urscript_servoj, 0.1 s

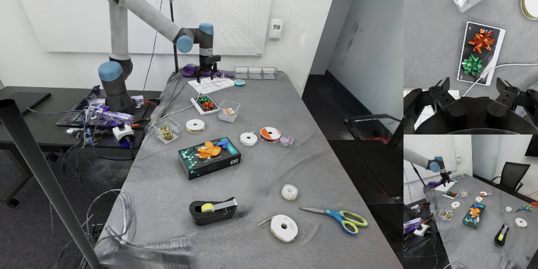R joints -176 -78 116 -127 -90 56, 487 168 153, -1 0 -100, -79 -61 1, 85. Camera 566 -1029 683, -7 78 -62, 100 8 0
servoj([-3.0744, -1.3640, 2.0164, -2.2155, -1.5692, 0.9841])
rq_move(1)

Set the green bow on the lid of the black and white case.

servoj([-3.0744, -1.3867, 2.0019, -2.1855, -1.5692, 0.9842])
rq_move(0)
